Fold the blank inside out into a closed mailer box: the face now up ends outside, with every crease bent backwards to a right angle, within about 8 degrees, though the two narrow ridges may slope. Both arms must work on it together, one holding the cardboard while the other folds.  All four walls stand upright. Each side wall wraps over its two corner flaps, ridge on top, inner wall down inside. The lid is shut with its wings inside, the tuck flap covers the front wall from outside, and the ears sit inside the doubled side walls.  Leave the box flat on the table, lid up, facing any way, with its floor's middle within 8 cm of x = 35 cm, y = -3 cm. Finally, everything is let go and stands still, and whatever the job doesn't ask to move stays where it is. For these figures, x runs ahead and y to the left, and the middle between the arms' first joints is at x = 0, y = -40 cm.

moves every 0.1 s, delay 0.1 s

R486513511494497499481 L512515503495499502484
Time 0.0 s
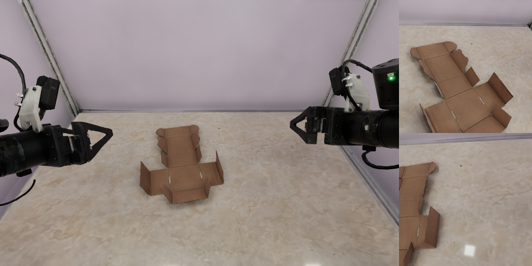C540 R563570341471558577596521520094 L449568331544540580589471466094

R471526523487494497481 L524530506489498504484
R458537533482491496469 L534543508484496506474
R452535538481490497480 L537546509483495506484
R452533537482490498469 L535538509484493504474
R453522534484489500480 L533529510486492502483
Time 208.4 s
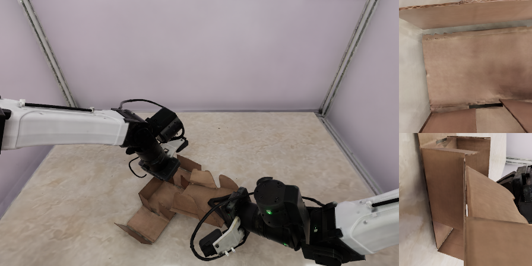C540 R510615321427538556466408519001 L478630352517595525582501443000

L491496491503499500500
L489486489503499500500
L489473490504498500500
L494458494505498498500
L494454494505498498500
L497465495504499499500
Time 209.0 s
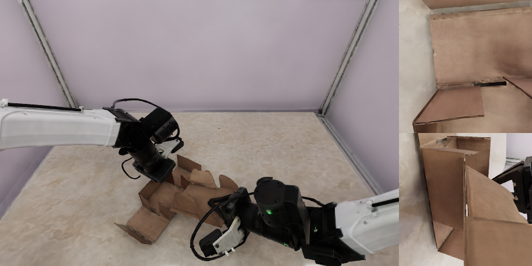C540 R510615321427538556466408519001 L475627349515596525582502443000

L499475497503499499500
L500485497
L500489498
L502488499503500499500
L503488500504500499500
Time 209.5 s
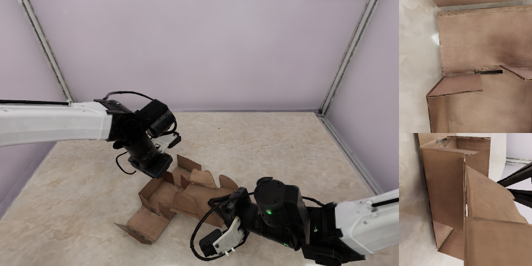C540 R510615321427538556466408519001 L474622348515596525583502444000

L503488500504500498500
L503489501503500498500
L501493502
L500498502
L500502501
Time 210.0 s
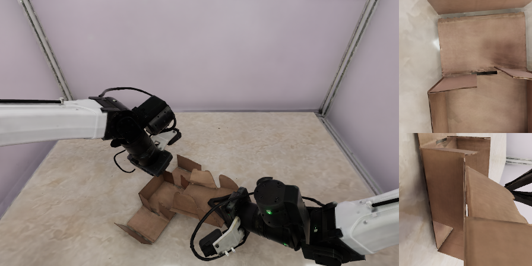C540 R510615321427538556466408519001 L475619348516595528583502444000

L500502501
L500502501
L500502501
L500502501
L500502501
L500502500
L500502500
L500502500
L507503506502514498514
L514503512503529495509
L521503517505542493515
L525505520505550491506
L529506519506554490514
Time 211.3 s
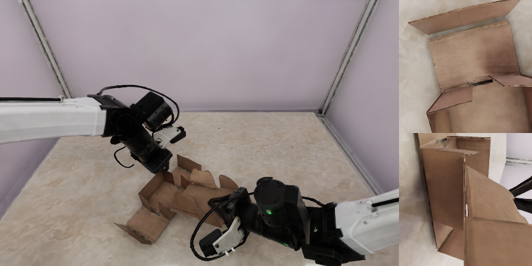C540 R510615321427538556466408519001 L477618352525593527569502428013

L531506515506557489509
L532505512506559489514
L531504511505559488509
L528505507504560489514
L524507502503559490509
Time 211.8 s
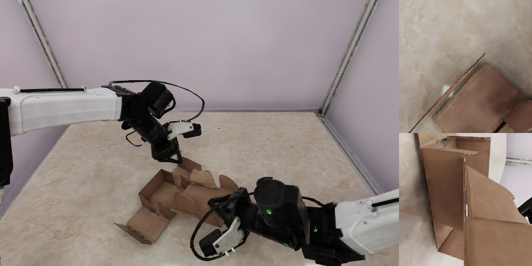C540 R510615321427538556466408519001 L487618363547587513516506402034

L520511497501559491513
L517514492500559491509
L509525486497545493506
L501536479493531496500
L493546473490518499500
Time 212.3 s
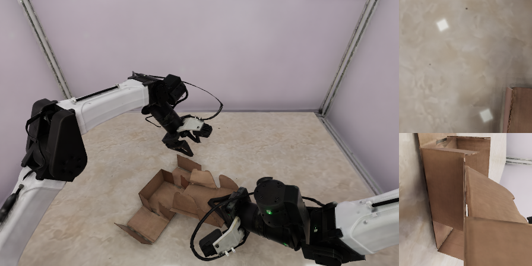C540 R510615321427538556466408519001 L497621372555583492459519411049

L496548480492510498500
L497539485493506497500
L500526490494504497500
L503510494496503495460
L502506494496503495460
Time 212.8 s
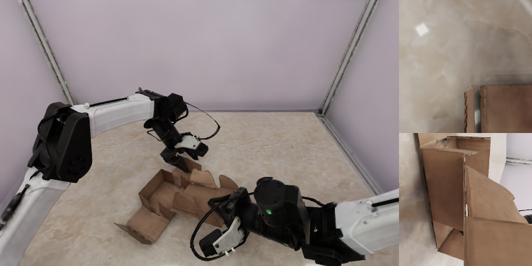C540 R510615321427538556466408519001 L495633367552584483450513415042

L502507493495503496465
L501507492495502496490
L500508493495502497500
R499500498 L500507494496501498500
R499501498 L500504495496501499500
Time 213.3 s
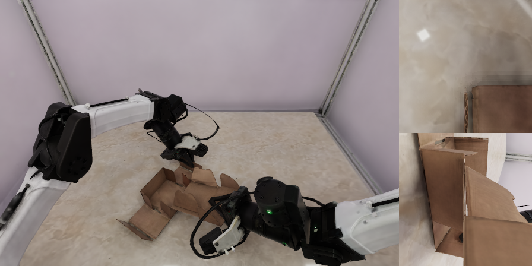C540 R510614322428538558467408519001 L495634367554582481449514415001

R499502498 L500505495497501500500
R499502498 L499499494
R500502498 L498493494
R500503498 L496485492
R500503498 L494478490
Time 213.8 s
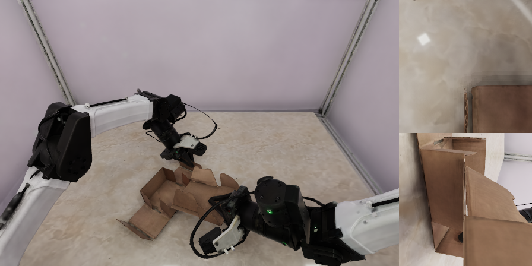C540 R510614322428537558467407519001 L495634367556581480449514416001

R500502498 L492471486
R500502498 L490465482
R501502499 L488460479
R502501501 L488455478
R504501504501503498500 L489455477
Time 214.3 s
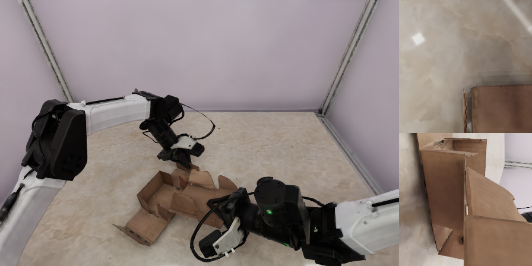C540 R509614320425538554467408520001 L493632364555581478449511414001

R504501505502504498500 L489459476
R505501506502504498500 L492469479
R505501506502504498500 L495477482
R504501506501503498500 L497483486
R504501505501503498500 L497485487
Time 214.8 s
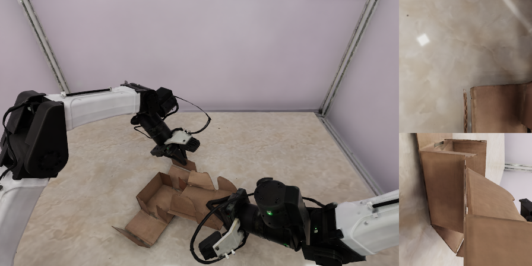C540 R509614319425538553467408519001 L490624361556580480450514414001

R504501505501503499500 L497485487
R503501505501503499500 L497485487
R503501504501503499500 L497486487
R503501504501503499500 L498488489
R503501504 L500494492
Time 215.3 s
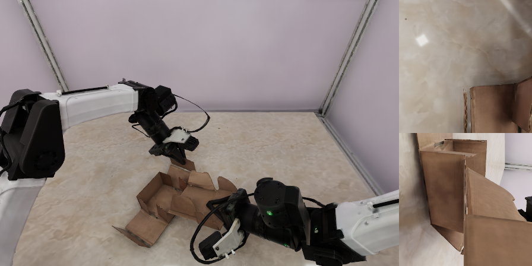C540 R509614319425538554467408519001 L489621359556580479449513415001

R502501503 L501499497
L501503501
L500504503
L500504503
L500504503
L500504503
L500504502
L500504502
L500504502
L500504502
L496501496
L491499490
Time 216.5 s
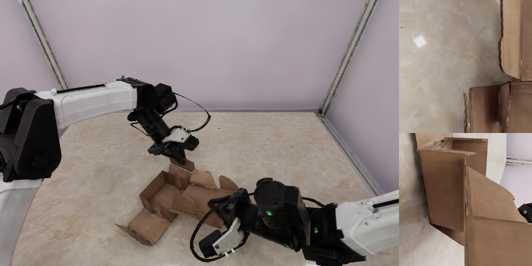C540 R510615320427539556466408520001 L490619357555581479448513415001

L487497484
L483496478
L484498479497500502499
L485501483498499502499
L489503489
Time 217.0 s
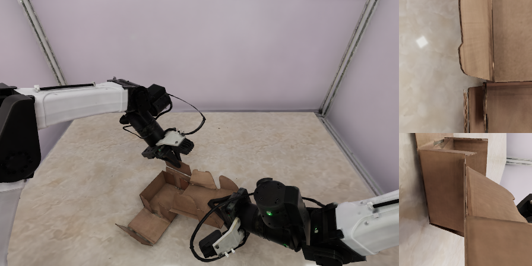C540 R510615320427539556466408520001 L486617352556580480448514416001

L492504493
L496504499500499501521
L497503501500499501521
R498500498 L499500504501499500517
R494500492497497502500 L499498506
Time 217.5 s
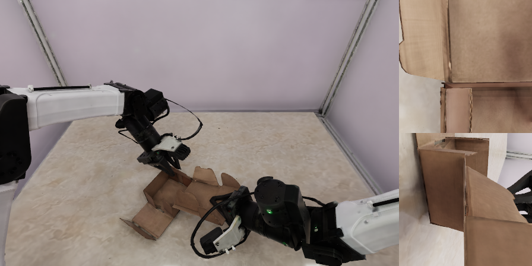C540 R511615322429538559465408517001 L484618348554581477448511415020

R493500491496496503500 L499498506
R494500492496496503500 L500498506
R494500493496497503500 L500499506502499499523
R495500494497497502500 L500498506502499499523
R496500496498498502500 L500498505502499499514
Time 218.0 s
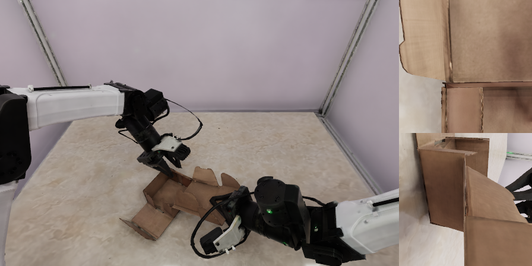C540 R511615322428539558465408518001 L484619348554581477448511415036

R497499497 L500498505
R498499498 L500498504
R499498499 L500498503
R499498500 L499498503498500506500
L498498504494500513500
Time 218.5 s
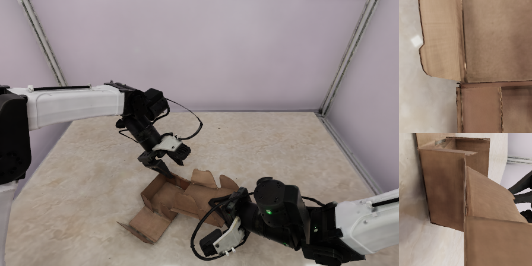C540 R510615321427539556466408519001 L484618349555581478448512415043

L492499494494500512500
L483507478493499511500
L474512459492500509500
L475503458495500505500
L482490464
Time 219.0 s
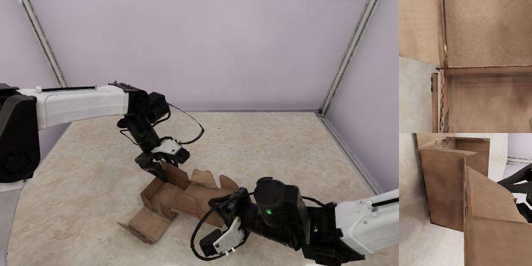C540 R510615321427539556466408519001 L480622346545585473448500415043

L486486469503500498500
L493480480503500498500
L499475489
L511477511503500498509
L518479526504500498509
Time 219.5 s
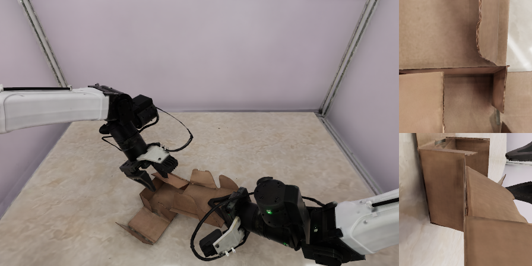C540 R510615321427539556466408519001 L475617338546585475448503415044

L523484538505500497513
L522497541503500499508
L511507523499500501505
L502507509497501502500
L496504497497501502500
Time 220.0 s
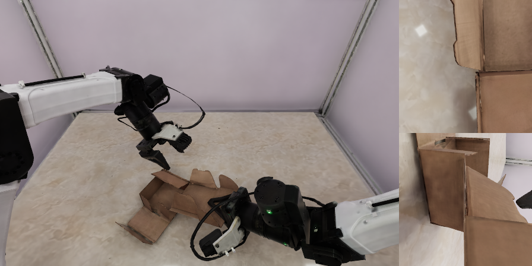C540 R510615321426538556466408519001 L484612353551584483449514415058

L496501497497501502500
L497501498
L497501498
L498503498
L498504498
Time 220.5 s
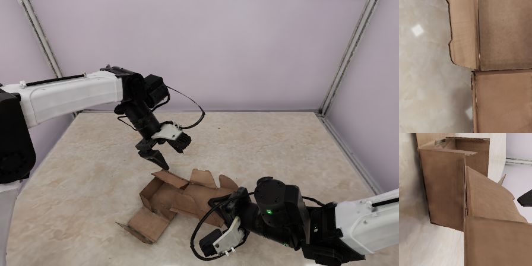C540 R510615321427538556466408519001 L483611352550585482448512415058

L499503499
hold
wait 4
L503509500499500500500
L505518500498500501500
L507527500496500501500
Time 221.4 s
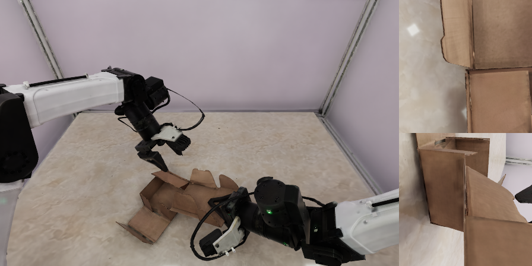C540 R510615321427538556466408519001 L483613352549585480447510415058

L508533499495500502500
L508535499494499502500
L509534497494499501500
L507529494496499500495
L505526491497499499495
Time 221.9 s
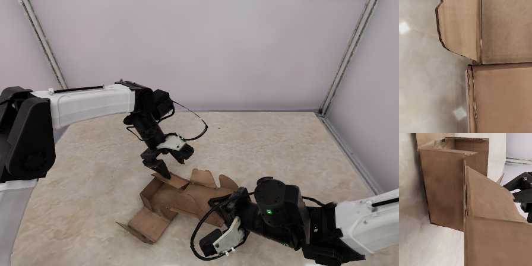C540 R510615321427538556466408519001 L484624353546585476447504415058

L502520486497499499484
L501514484498500499487
L502508486499500498486
L504503489501500497493
L507500494502500496490
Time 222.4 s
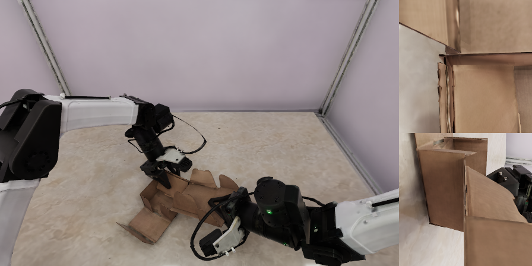C540 R510615321427538556466408519001 L481633349544585472447499415038

L509499498502500496493
L510498499501500497486
L511499500500500497489
L511499500500500498483
L510499499499500498489
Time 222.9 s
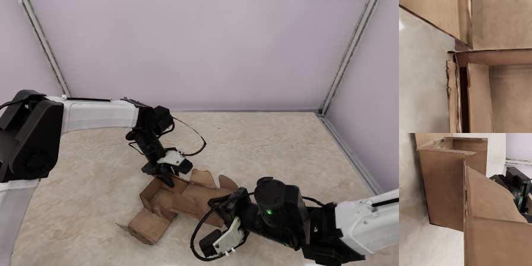C540 R510615321426538556466408519001 L482635351545585474447502415018

L509501497498500499484
L507501495498500499490
L506501494498500499493
L506501493497500499494
L506501493497500499494
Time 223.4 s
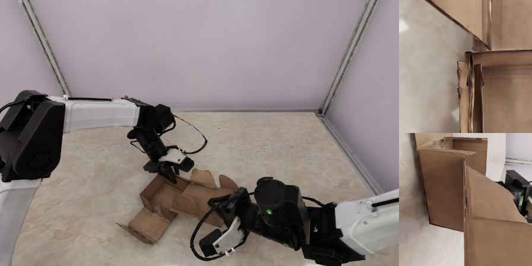C540 R510615321427538556466408519001 L483635352546585476448504415007

L506501493
L505501493498500499514
L505501493498500499506
L505501493
L502502496498500500495
L499502499
L497502501
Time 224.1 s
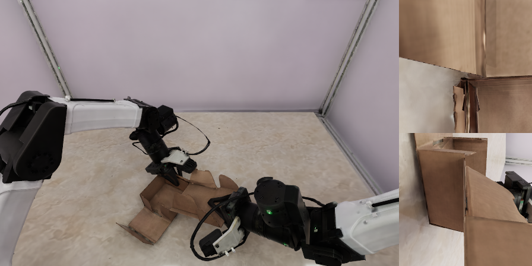C540 R510615321427538556466408519001 L485635350547584474447503415012

L497501501
L497500501500499500512
L497500501500499500512
L498500501500499500508
L499498503
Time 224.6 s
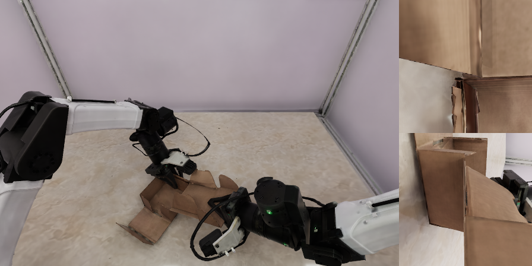C540 R510615321427538556466408519001 L485636350546584473447501415023

L500498503
L500498502
L500484502
L500470502
L500457502
L501445503
L485439500502500500500
L469436496503500502500
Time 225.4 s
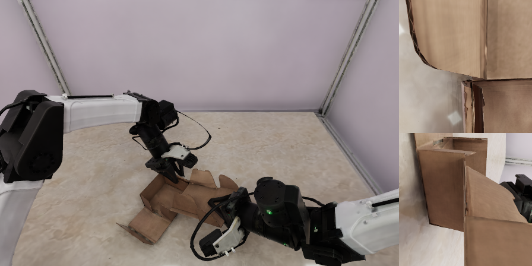C540 R510615321427538556466408519001 L486629351546584473448501415023

L448446486503500504517
L436456481505501504517
L449474481505503504510
L468487487504504504500
L488495496504505503500
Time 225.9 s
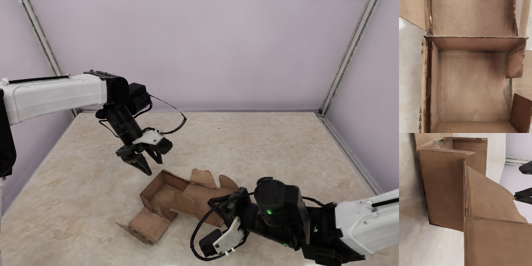C540 R510615321427538556466408519001 L470613347547585475452501413039

L494500496503505503500
L495500496502504504500
L495500496502504504500
L496499496502503503500
L498498497501502502500
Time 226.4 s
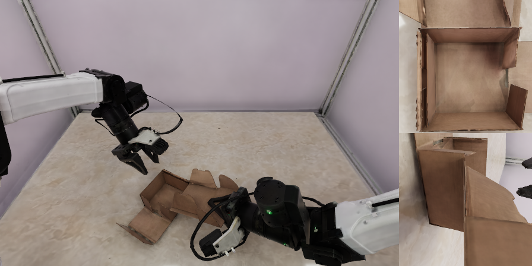C540 R510615321427538556466408519001 L468613347544586476449502414039

L499497497
L500496498
L501496499
L501496500
L501496501
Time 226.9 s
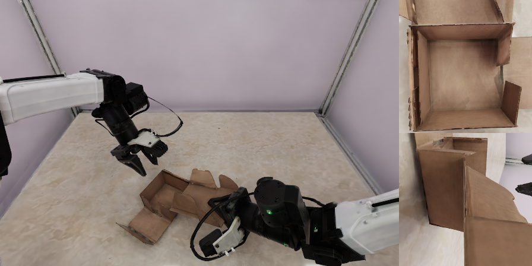C540 R510615321427538556466408519001 L467614346542587475448501415039

L501496501
L501497501
L501498501
hold
hold
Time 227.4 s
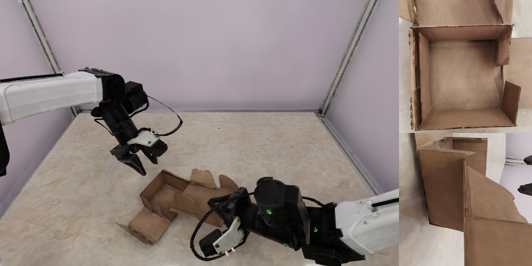C540 R510615321427538556466408519001 L467613346543587476448502415039

hold
L497503480502500497500
L494507460504500493500
L491510441506500491508
L497507442509499487508
L502508449511498484510
L503512451510497484505
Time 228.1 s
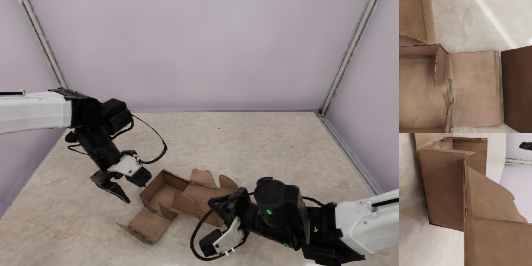C540 R510615321427538556466408519001 L461615325546586479446508416047

L504517456508497485507
L506518462507497485500
L511525481504497488500
L514532497502497491500
L517539511501498494500
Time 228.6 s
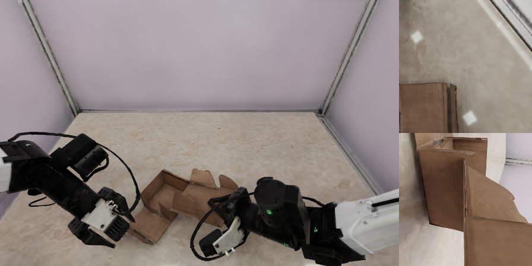C540 R510615321427538556466408519001 L459622306556582487448522417055

L517545516500498496500
L514534513500499496500
L512520510500499496500
L510507507501499495460
L507504504500499496460
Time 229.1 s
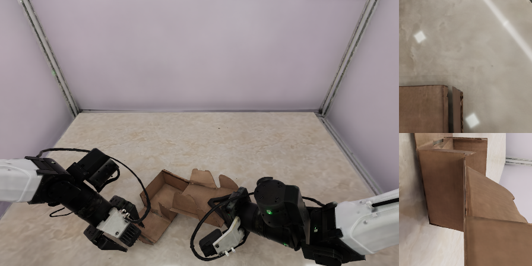C540 R510615321427538556466408519001 L462633309558581489450524417047

L505505500498500498460
L504506499497500498483
L502507498497500499493
L501506496
L500504497
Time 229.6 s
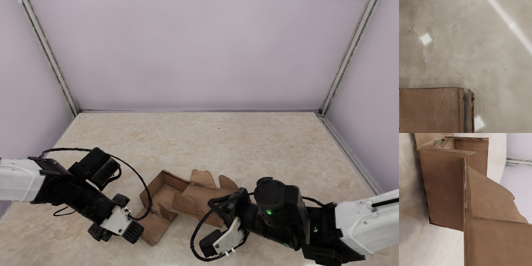C540 R510615321427539556466408519001 L463633310560579490451526417001

L499504497
L499497498
L499490499497500502499
L501481502496500503499
L503473506495500504499
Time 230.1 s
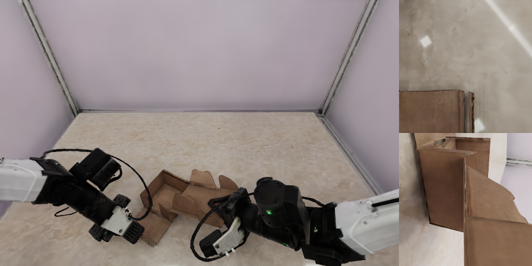C540 R510615321427539556466408519001 L464633310560579488451525417001

L505469511493500505499
L506469514492500505499
L507471518492500505499
L507472520492500505499
R499498499 L508474521493500504499
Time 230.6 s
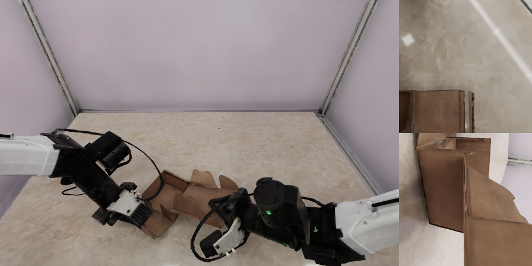C540 R510615321427539556464408518001 L466626313554581479449512415001

R498497499 L508476522495499502499
R498498499 L509479523496499502499
R499498499 L509480525497499501499
R499498499 L511482527
R499498499 L512484528
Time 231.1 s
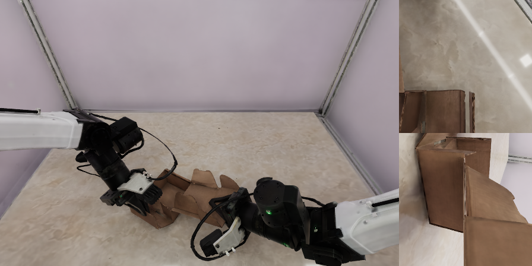C540 R511615321428539557464408518001 L469621319549582470448499414001

R498498499 L510487526503499498499
R499498499 L508489522503499498499
R499498500 L505492517
R499498499 L503494514
R498498499 L501495512502499499521
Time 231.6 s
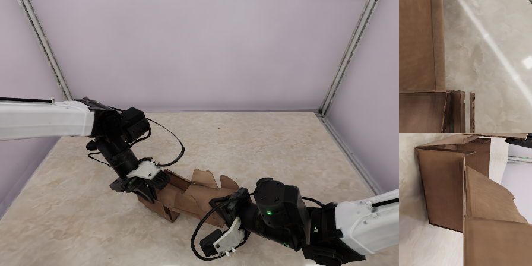C540 R511615321428539557465408519001 L473619325550581470449500414001

R498498500 L501495510502499500521
R499498500 L500495509502499500518
R501503500 L500491509503499499500
R503505500500500496500 L500490509504499499500
R503505500500500496500 L500490509504499499500
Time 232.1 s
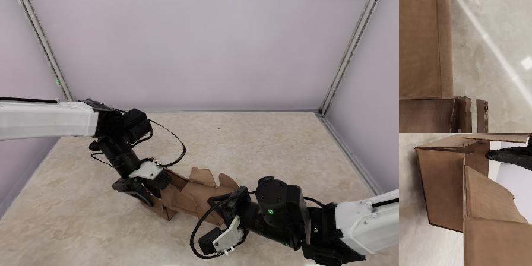C540 R510613321426536557469407519001 L473620326550581469449499414021

R503505500500500496500 L499490509504499499500
R502505500500500496500 L499492507503500499522
R502503500500500497500 L498495503502500500522
L498497500501500501514
L498498498
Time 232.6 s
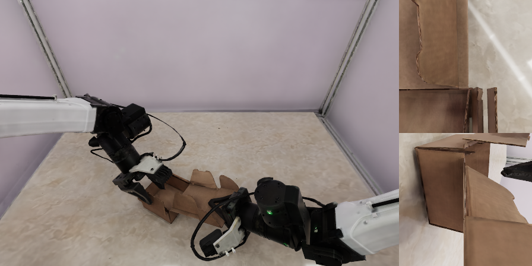C540 R510615321427539556466408520001 L474618328552581472450502414042

R499497501 L498498498
R499497501 L498498498
R499497501 L498498501503501504500
R499497501 L497498503505501507500
R499497501 L503499513505500506500
